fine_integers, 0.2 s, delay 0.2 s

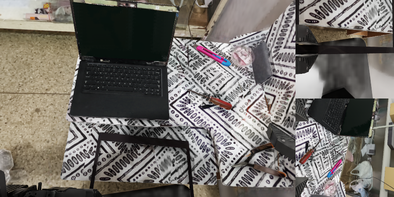R 267 -337 305, 79 22 -57, 26 -96 -1, 108. L 124 109 44, -9 -48 -87, -99 16 2, 21. Camera 156 29 685, 41 -15 -90, -12 -99 11
26734,-33744,30541,-26521,-3497,-13843,10780,12372,10853,4378,17636,-20528,4400,2090

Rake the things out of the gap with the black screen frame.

26734,-33744,30541,-26521,-3497,-13843,10780,12800,10467,4336,17585,-20574,4614,0
